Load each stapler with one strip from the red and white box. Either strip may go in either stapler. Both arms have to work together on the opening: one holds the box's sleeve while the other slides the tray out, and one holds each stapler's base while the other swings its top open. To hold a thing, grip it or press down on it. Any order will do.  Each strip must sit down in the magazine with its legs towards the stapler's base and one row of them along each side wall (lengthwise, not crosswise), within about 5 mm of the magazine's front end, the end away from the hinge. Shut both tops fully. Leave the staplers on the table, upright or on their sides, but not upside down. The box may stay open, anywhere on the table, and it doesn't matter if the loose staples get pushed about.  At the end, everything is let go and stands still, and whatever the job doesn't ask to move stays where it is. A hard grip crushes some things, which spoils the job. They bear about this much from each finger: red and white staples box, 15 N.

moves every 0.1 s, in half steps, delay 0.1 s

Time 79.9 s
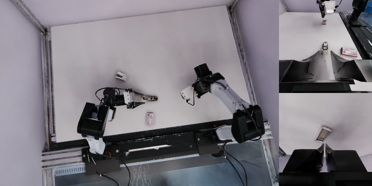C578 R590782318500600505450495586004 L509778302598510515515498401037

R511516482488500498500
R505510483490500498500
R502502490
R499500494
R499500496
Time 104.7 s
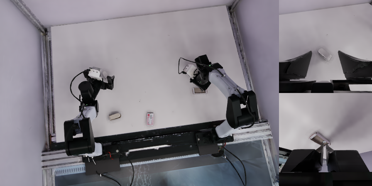C578 R591787318501600500561500580007 L456774337528533590596489474093

R494502485498490502500 L483480507491434507500
R495498491500494502500 L480474509491434507500
R498496498 L479462517495432507500
L481454519499432506500
L481454517499432506500
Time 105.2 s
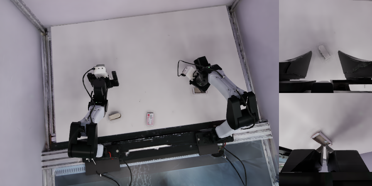C578 R590787317501600499557500582007 L457776337495547588599493509093

L482462511497432506500
L483470507493432507500
L483484503491434507460
L485496495488436508460
L483504491493452507460
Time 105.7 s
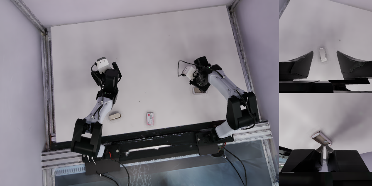C578 R590787317501600500557500582007 L457772340464551578590497543069

L484506489497466508486
L486504489501480506490
L492500499505488505500
L499492506510492504500
L501486506510494504500
